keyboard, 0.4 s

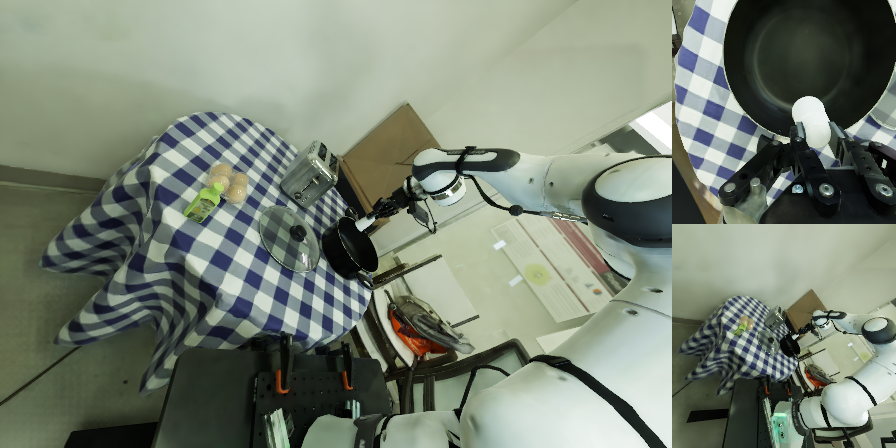R 486 269 660, 0 100 0, -91 0 -42, 29. Camera 461, 48 45 76, 68 -73 0

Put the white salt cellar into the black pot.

> f35 x29
